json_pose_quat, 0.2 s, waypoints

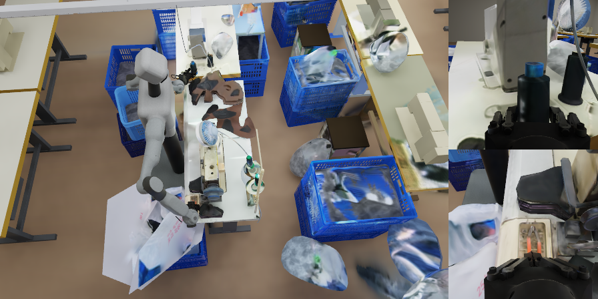R 157 -517 18, -2 53 -85, 100 5 0, 0. L 196 649 80, 41 87 -27, 91 -41 8, 51. Camera 350 -1190 2148, 2 45 -89, 100 -7 -1
{"right": {"position": [0.157, -0.517, 0.018], "rotation": [0.199, -0.664, -0.695, -0.190], "gripper": 0.000}, "left": {"position": [0.196, 0.649, 0.080], "rotation": [0.302, -0.656, -0.452, -0.524], "gripper": 0.051}}

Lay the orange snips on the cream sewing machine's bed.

{"right": {"position": [0.158, -0.517, 0.036], "rotation": [0.195, -0.665, -0.695, -0.192]}, "left": {"position": [0.196, 0.650, 0.101], "rotation": [0.304, -0.652, -0.452, -0.527], "gripper": 0.010}}
